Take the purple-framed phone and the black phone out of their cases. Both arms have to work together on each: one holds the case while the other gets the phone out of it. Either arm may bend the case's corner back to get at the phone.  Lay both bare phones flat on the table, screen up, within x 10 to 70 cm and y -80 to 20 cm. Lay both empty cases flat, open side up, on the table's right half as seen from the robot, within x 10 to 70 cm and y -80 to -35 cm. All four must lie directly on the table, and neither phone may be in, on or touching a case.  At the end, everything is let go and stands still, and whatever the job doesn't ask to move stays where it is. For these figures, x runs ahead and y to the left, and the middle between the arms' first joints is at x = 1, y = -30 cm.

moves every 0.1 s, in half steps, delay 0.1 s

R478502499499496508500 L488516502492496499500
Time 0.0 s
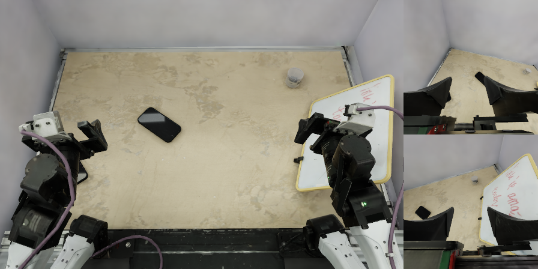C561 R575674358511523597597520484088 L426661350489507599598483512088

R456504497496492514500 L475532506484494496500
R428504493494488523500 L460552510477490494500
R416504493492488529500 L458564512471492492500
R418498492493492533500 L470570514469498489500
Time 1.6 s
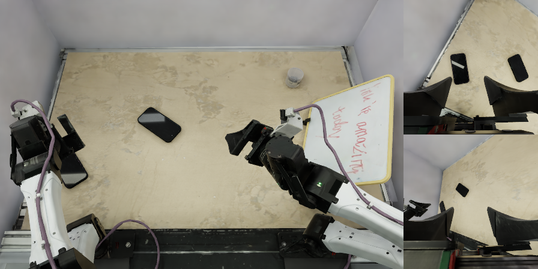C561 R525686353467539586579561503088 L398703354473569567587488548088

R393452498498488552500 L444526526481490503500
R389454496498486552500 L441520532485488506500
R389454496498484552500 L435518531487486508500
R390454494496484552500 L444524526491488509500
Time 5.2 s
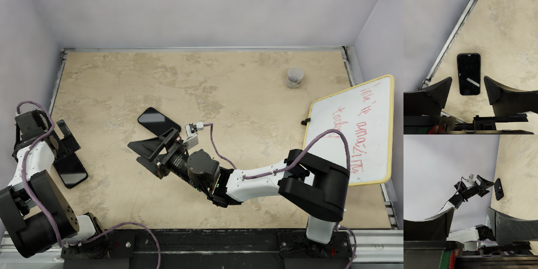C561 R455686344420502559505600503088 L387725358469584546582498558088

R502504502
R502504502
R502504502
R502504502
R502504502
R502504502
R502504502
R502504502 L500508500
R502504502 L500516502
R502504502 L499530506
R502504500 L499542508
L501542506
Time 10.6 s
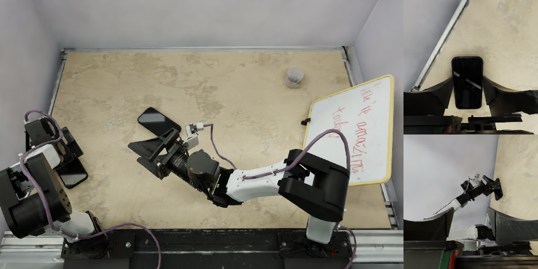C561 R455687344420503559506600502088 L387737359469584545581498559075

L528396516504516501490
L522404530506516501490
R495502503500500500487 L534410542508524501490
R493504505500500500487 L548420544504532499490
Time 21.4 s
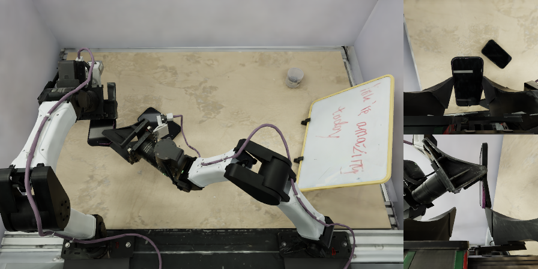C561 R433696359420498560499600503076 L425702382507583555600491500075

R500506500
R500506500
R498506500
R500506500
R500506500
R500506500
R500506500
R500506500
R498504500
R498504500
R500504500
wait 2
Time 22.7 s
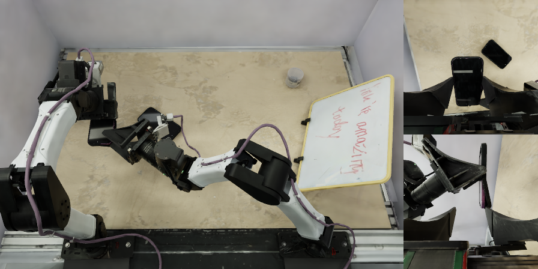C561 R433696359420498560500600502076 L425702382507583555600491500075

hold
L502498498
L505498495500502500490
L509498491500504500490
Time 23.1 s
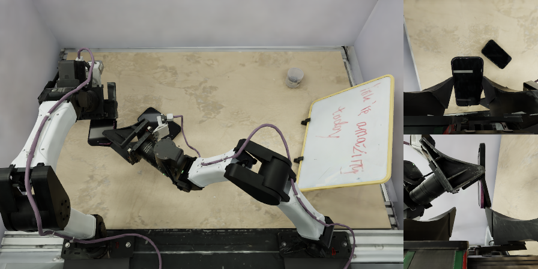C561 R433697359420499560501600502076 L425702382507583555600491500075

L512498486
R500496498 L513498484
R500494500 L515498480502506500490
R500492498 L516498474502506500490
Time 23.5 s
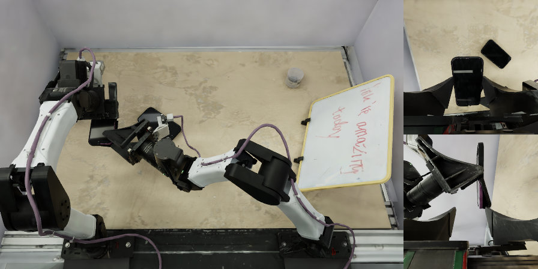C561 R433698359420500561502600502076 L426702382507583555600491499075

R500492498 L514498474
R500492498502500502493 L512500473
R498494498500498502493 L512506473
R498496498500498500494 L512512473
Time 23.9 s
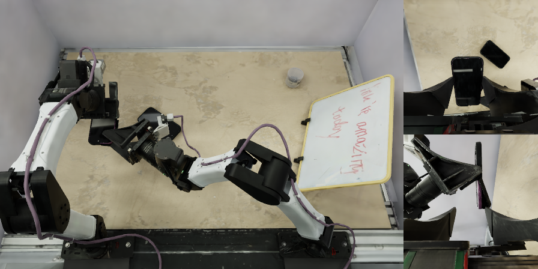C561 R433697359421500561501600502073 L426700382507582557600492498075

R500496498 L512514473
R498494498 L512514473
R500494500 L512514475494504497490
R500492500 L509512479494502497490
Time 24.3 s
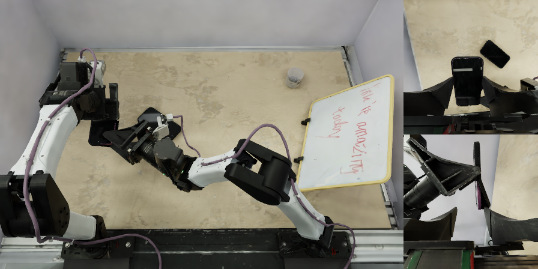C561 R433697359420500560502600502070 L427700381507581558600493497075

R501492504 L509512483492502497490
R501492504 L508510487492502497490
R501494504
R501494504 L491498503
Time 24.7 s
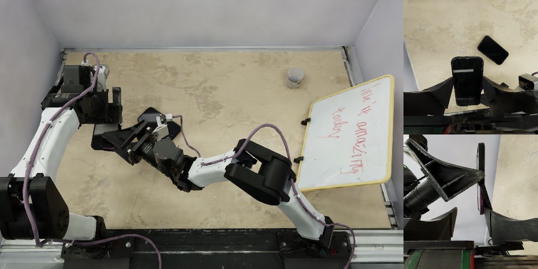C561 R433697359419500559501600502070 L429702378510583555600491496075

R501494504 L491498503
R501494504 L491498503
R501494504 L491498503
R502494502 L491498503
R502494502 L495498503
R502494502 L495498503
R502494502 L495498503
R502494502 L495498503
R500494502 L495498503
R502494502 L495498503
R500496502 L495498503
R500496500 L495498503
L497500504
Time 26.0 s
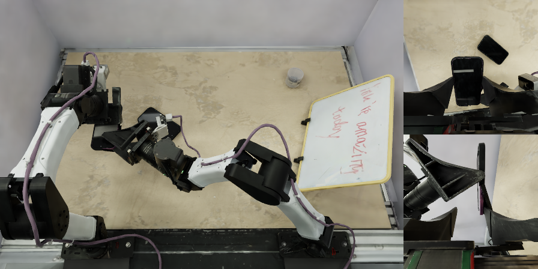C561 R433697358419500559501600502070 L429702378510583555599491496075

L497500504
L497500504
R502498502500502500460 L497500504
R500500502500502498460 L497500504
R500500502499502492460
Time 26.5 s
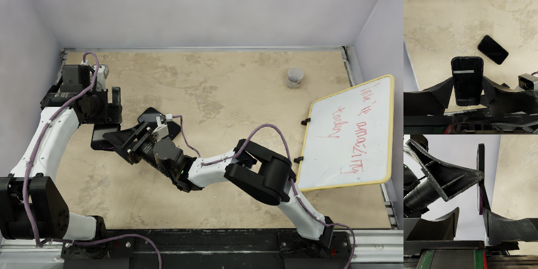C561 R433698359420502560503600501046 L429701378510583555599491496075

R500484500503500492468 L498506502
R498484498504498486473 L496506501
R498474500504498484488 L496506501
R496474499503498482493 L496504501
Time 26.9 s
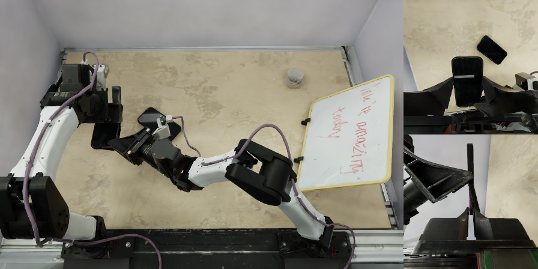C561 R433702359421509560511599500008 L429701378511583555599490495075

R496480499503498478493 L496504501
R496486497503498478493 L496510501
R496492497502498476493 L496514501
R498496498503500480493 L498522500
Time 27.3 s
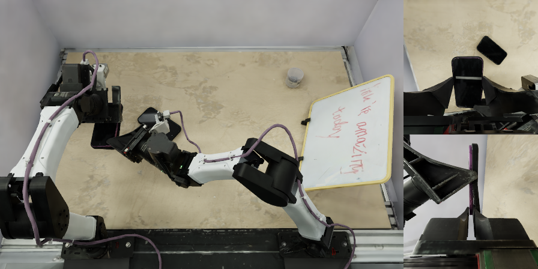C561 R433701359421516560519598500008 L429701378511583555599490496075

R498498498502498484493 L498528500
R500500498503498490493 L498532498
R500496498503498492493 L498526500
R500490498505498495493 L498526500
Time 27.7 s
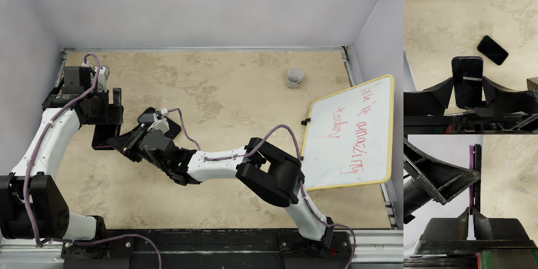C561 R433701359423522560527596499008 L429704378511583555599490495075

R498488498 L498526500
R498486500 L498524500
R498482500 L498520500
R496478499503500507493 L498514500
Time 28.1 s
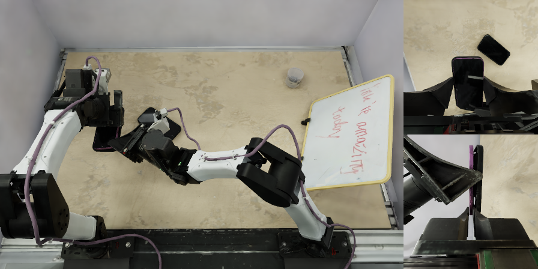C561 R434703359423525559531595500008 L429706378511583555599490495075

R496476499503500507493 L498512500
R496476499503500507493 L496512499
R496476499503500507493 L496512499
R496476499503500509493 L496508497
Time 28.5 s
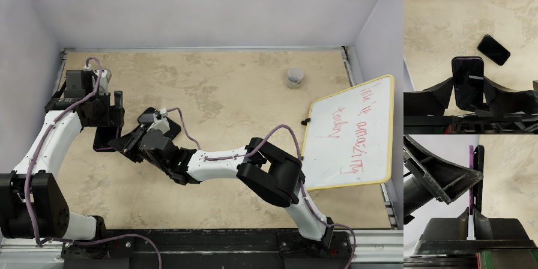C561 R434703359424526559532595500008 L429707378511583555599490495075

R496476499503500509493 L496506497
R496474499503500509493 L496504499
R496474499503500509493 L496504499
R496474499503500509493 L496504497
R496474499503500509493 L496504497
R496476499503500509493
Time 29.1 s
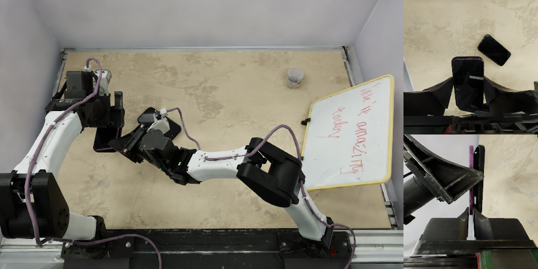C561 R434703359423525559531595500008 L429707379510582556599491495075

R498490502
R501512504 L505500495
R503532505495500493493 L507500495
R504540503494500489493 L509500495
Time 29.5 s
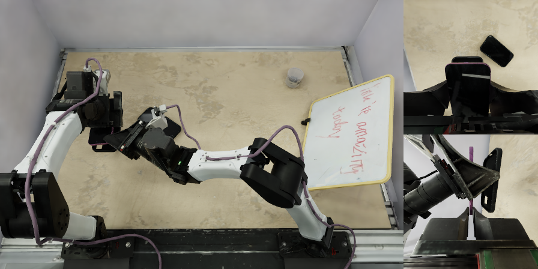C561 R433695359422517560524597503008 L428708379508582556600493497075

R504540501494500489493 L509500495
R502540486494500489493 L507500507
R502538474495500491493 L507500519
R501536450495500491493 L508496544
R499530423497500493493 L506488566
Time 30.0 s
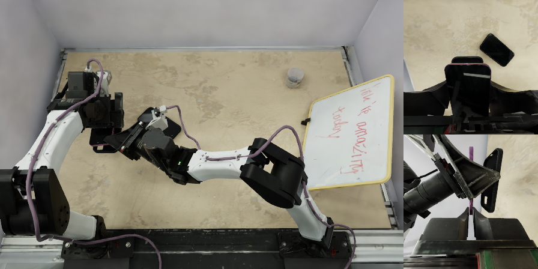C561 R433697358423520560526596502008 L428710379509584554600492496075

R499524399 L504478580508500499490
R502514391 L506474580510500500490
R507504414 L508470570512500500490
R509502427 L526468569512504500490
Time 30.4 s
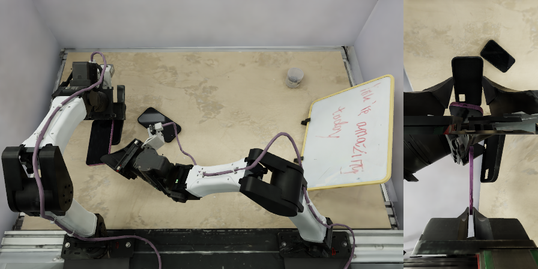C561 R431700346422522559529596503008 L428712386509586551600491496075

R512508435 L542470569512508500490
R513530455496506497493 L570472557512514500490
R512548473495504493493 L594476544510520500490
R511560494495502491493 L605478530510524498490
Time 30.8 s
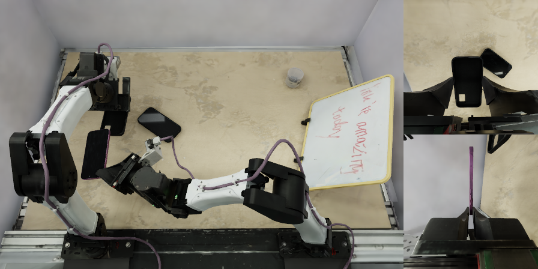C561 R430699334422520559527596503008 L433712394511585551599492492075

R514558504495502491493 L579474528510516498490
R511578506496502487493 L577474528510514498490
R509598505494502483493 L583474529512516498490
R509616507495502481493 L601474529512520498490
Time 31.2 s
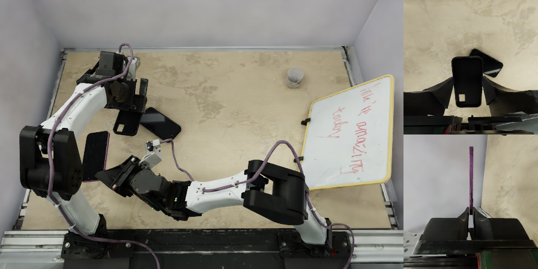C561 R430698333422520559526596503008 L444713395516585549598493481075

R509620509495502479493 L589474525511516496490
R509630509493500477493 L589474527511516496490
R510630512493500477493 L587474525513516496490
R510630512493500479493 L599474525511518496490
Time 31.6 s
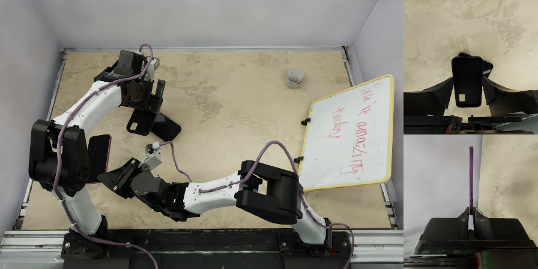C561 R430705334423523559530596502008 L456713396520585548595494471075

R511618508495500481493 L590476520511516496490
R509616505495498481493 L591474514511516496490
R508612503495498481493 L590476505511516496490
R507614505494498483493 L603474501511520496490
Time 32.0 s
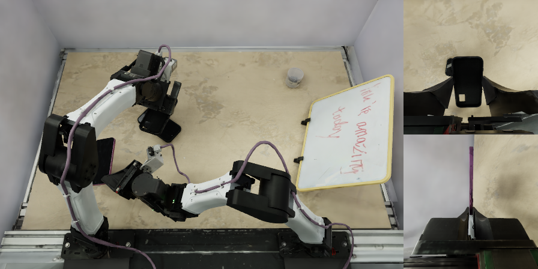C561 R430713335424526560534594501008 L467714396524585546592494462075

R508606503494498483493 L590474503511518496490
R508598501494496485493 L589474497509518495490
R506584499496496487493 L588474495509518495490
R506578499496496489493 L598474490509520495490
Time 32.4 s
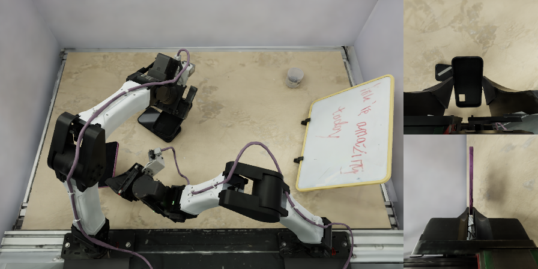C561 R431721336426530560537593500008 L479715394529585544588495452075

R507576497495496491493 L589474489509518495490
R507576497496496489493 L589478485507518495490
R507574497496496489493 L589478485507518497490
R507574497496496489493 L599478485509520497490
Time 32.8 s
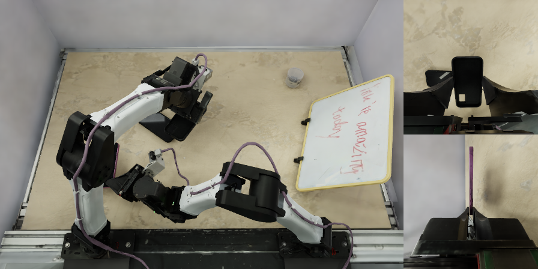C561 R430723336426530560537593500008 L491715391533585541583495444075

R507570497495496491493 L585478484507518497490
R507566497495496491493 L584482476507520497490
R509562497495496491493 L584482476505520497490
R509560497495496491493 L597482474507522497490
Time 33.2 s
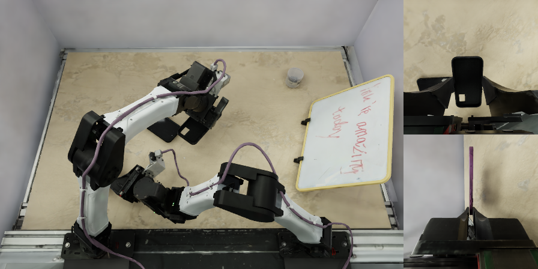C561 R430725337426530560537593500008 L502716387537584539577496436075

R509560497496496489493 L584480476505520497490
R509562495496496489493 L580488465505522497490
R509560495496498489493 L575492459504522499490
R509544495497498491493 L582496450505524497490
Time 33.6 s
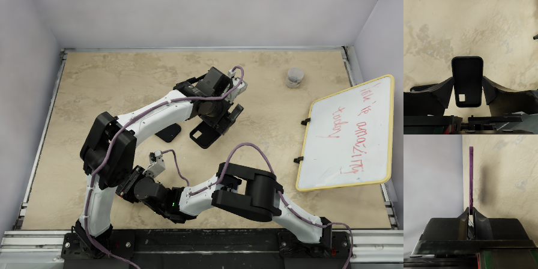C561 R431728337426531559538592499008 L513717383540585535570496429075

R507522497 L575492459505520497490
R504504499 L578494455505522495490
R504500499 L579492457507522493490
R504500501 L586494452507524493490
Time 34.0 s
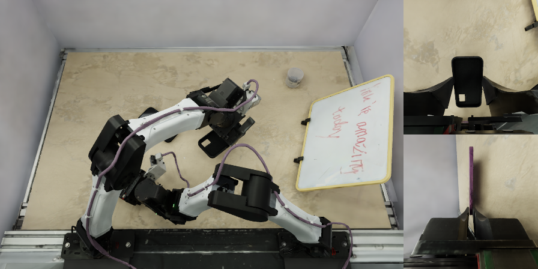C561 R431732336426534558541591499008 L521720375541586530563497422075

R504498501 L581490460507520491490
R502496500 L585490458507518491490
R502494500 L587490458508516489490
R502494502 L594490453508514489490
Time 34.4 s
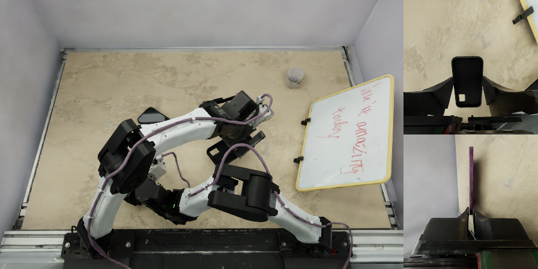C561 R431733336426534558541591499008 L528724367543587525555497417075

R502494502 L583488462508512489490
R500494502 L581494462508508489490
R500494502 L575498469506502489490
R500496500 L575500475506498489490
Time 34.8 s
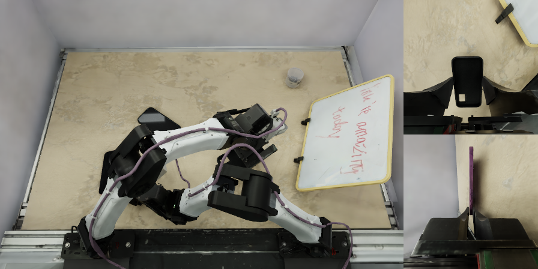C561 R431733336426534558541591499008 L537728360544587523548498412075

R500496502 L563492481506496487490
R500496502 L552496490506496487490
R500496502 L542494500506494487490
R500496502 L538500506504494486490
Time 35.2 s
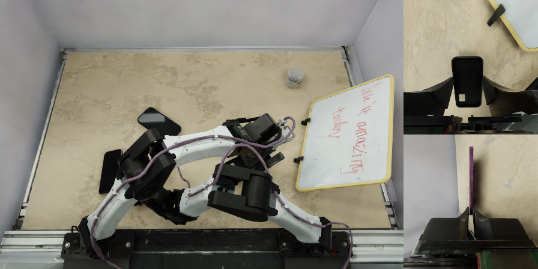C561 R431733336426534558541591499008 L542731357545586523547499412075

R500496502 L534508503503496490490
R500496500 L533508499501496490490
R500496500 L529500498501496490490
R500496500 L529496498501496490490
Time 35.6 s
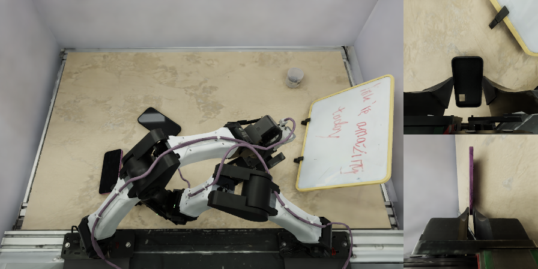C561 R432733336426534558541591499008 L543735358545586524548499412075

R500496500 L529496498501496490490
R500496500 L527502498501496490490
L527506496501496492490
L525500496501498492490
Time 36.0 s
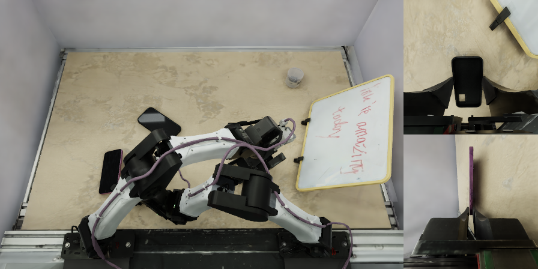C561 R432733336426534558541591499008 L544736358546585524548499412075

R500496500 L523496495501498492490
L521492495501498492490
L521490493501498492490
R500496500 L521488493501498492490
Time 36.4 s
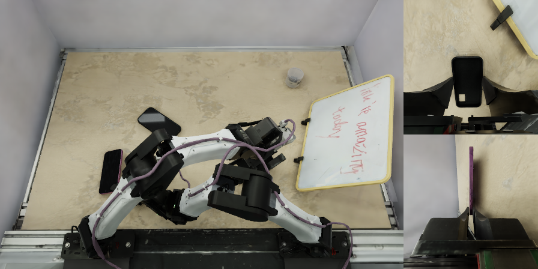C561 R432733336426534558541591499008 L545737358546586524548499412075

L521488493501498492490
L519490493501498492490
L515492494501498494490
L511494496
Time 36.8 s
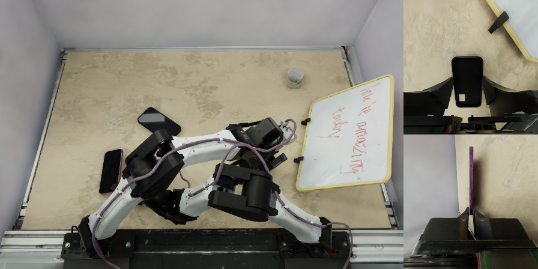C561 R432733336426535558542591499008 L546737358548584525549498413075

L504496499
hold
L497498504
L498498502
